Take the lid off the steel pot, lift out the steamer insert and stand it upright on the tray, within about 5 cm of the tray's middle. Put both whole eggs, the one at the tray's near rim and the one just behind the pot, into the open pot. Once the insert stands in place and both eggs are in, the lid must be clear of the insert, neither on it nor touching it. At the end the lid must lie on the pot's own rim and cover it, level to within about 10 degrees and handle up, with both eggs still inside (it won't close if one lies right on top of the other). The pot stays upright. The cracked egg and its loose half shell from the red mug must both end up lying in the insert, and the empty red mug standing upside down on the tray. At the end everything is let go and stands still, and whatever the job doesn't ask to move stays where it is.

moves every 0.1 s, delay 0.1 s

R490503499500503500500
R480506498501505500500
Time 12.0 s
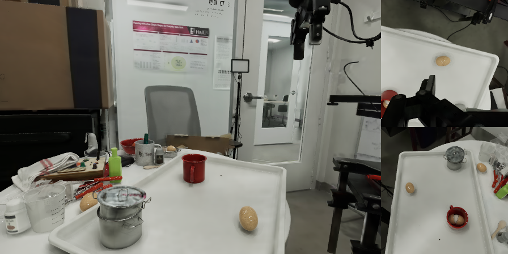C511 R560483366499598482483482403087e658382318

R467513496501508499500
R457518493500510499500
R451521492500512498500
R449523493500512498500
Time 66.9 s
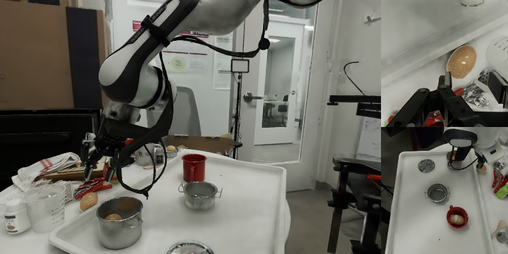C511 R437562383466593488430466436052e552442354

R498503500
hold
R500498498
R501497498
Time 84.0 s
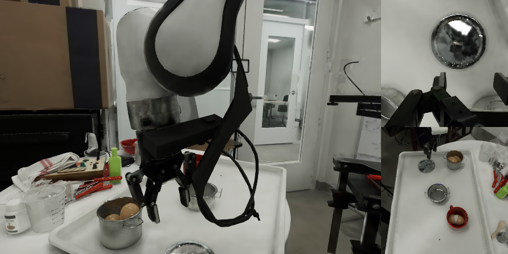C511 R492559341514599501421512440063e561409324

R514502497500510509500
R509501498500509508500
R502499499500507506500
R499499500500506505500
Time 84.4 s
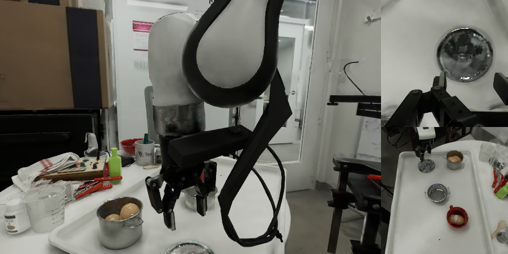C511 R499562339508600500416507446063e563406323

R496500501500506505500
R495501501500506506500
R496503501500506506500
R496503502500506506500
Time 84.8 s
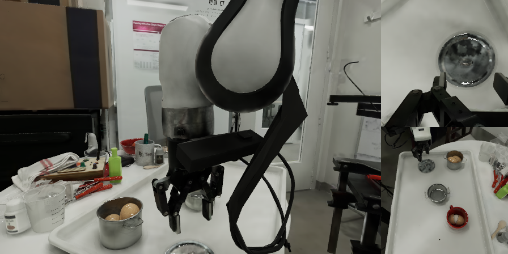C511 R501563337505600500414504449063e564405323

R495503503500506505500
R493501504500505504500
R491499505500504503500
R489498506500504503500
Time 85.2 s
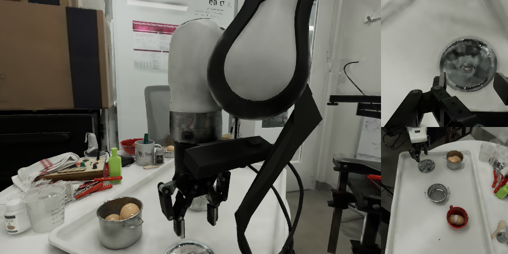C511 R503564336503600500413503450063e564405323

R488498507500504503500
R488498507500504503500
R488498507500503503500
R490498506500502502500
R492499505
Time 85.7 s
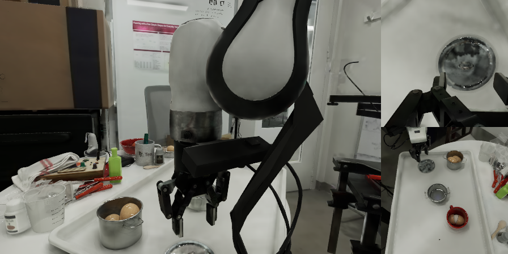C511 R502564337502600500412501453063e564405323

R494500504
R496501503
R499502502
R500503501
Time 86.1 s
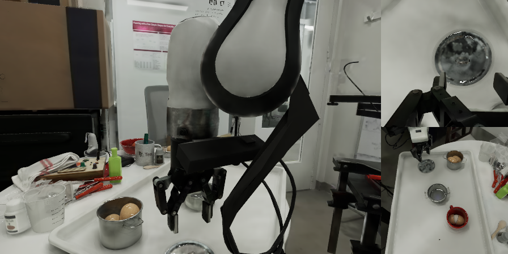C511 R500563338500600500411500454063e564405323

R501503501
R501503500
R501503500
R500502500
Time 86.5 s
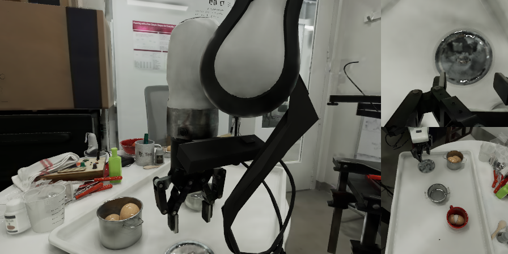C511 R500563338500600500412500453063e564405323

hold
hold
hold
hold
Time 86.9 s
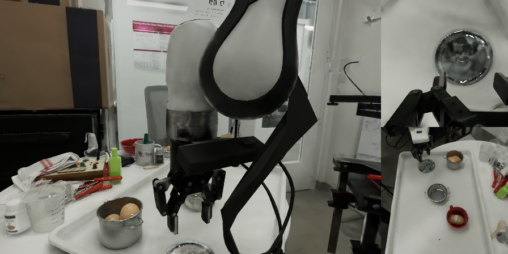C511 R500564338501600500412500453063e563406323

hold
hold
R498508499500500500478
R496516499500500500478
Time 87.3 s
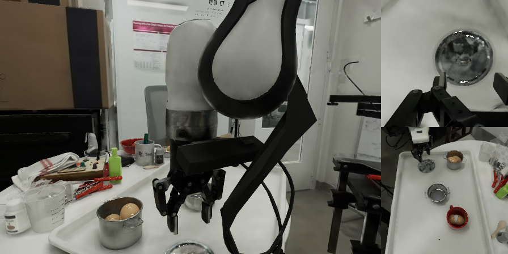C511 R500564338501600500412501453060e563407323

R496524498500500500482
R496528498500500501492
R496525497
R495522497
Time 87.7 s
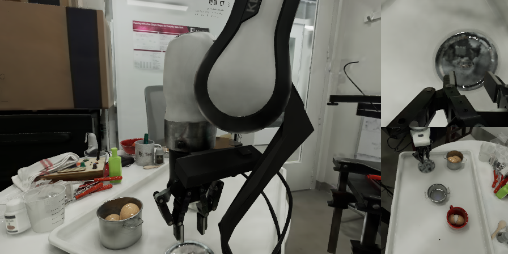C511 R500570338503600500412502453041e560410323

R494519498
R494515499
R494514499
R495510499
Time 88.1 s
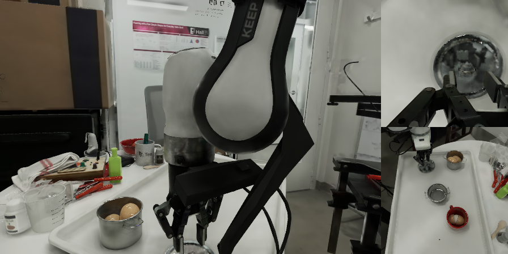C511 R500574338503600500412503453041e558414322

R497510498
R498509497
R499510497
R499508497
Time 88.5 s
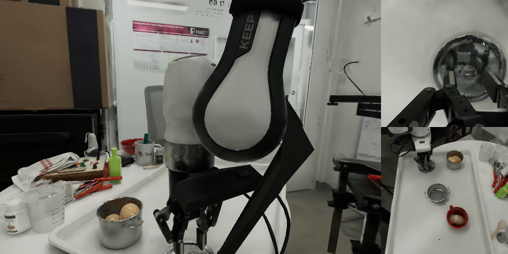C511 R500577338503600500412503453041e556416323

R498505498
R497503498
R496502498
R496501498
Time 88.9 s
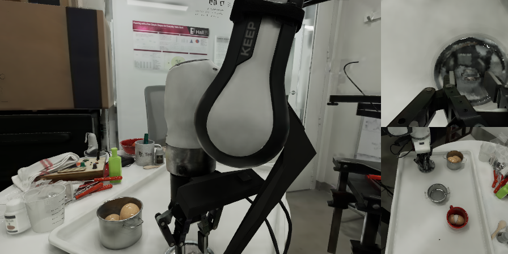C511 R501578338503600500412503453041e556417323

R496501498
R498502498
hold
hold
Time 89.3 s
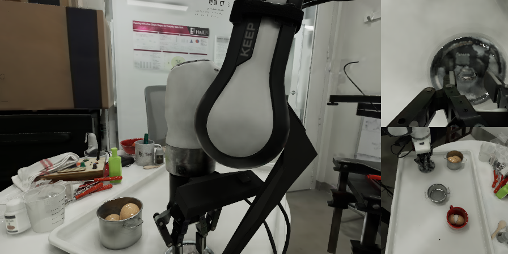C511 R499578338500600500412500453041e556417324

hold
hold
hold
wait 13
R500498500500500500460
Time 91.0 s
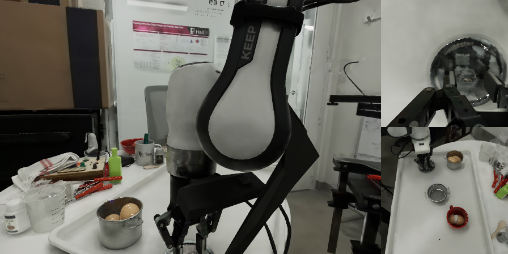C511 R500579338500600500412500453041e556417324

R500498500500500500460
R500498500500500500461
R500498500500500500472
R500498500500500500481
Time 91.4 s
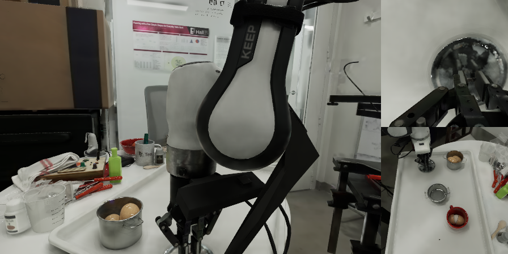C511 R499578338500600500412500453018e556417324

R500499500500500500481
R500490500500500500481
R500481500
R500466500500502499490
R501454501501504499490
